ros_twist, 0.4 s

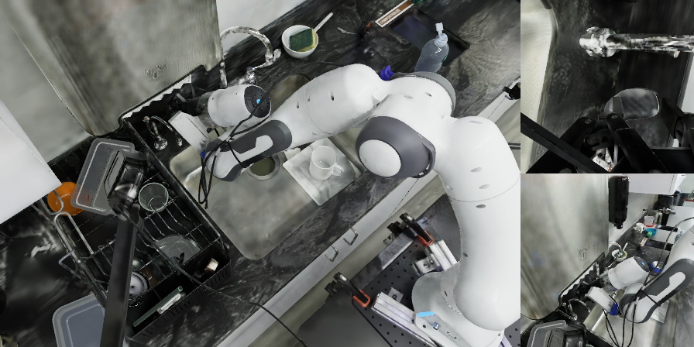R 802 207 246, 69 27 -67, 64 20 74, 39. Camera 146 469 1209, 34 -30 -89, -65 -76 1

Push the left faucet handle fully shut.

twist: {linear: {x: -0.021, y: -0.008, z: 0.010}, angular: {x: 0.00, y: -0.01, z: 0.00}}
gripper: {position: 0.060}
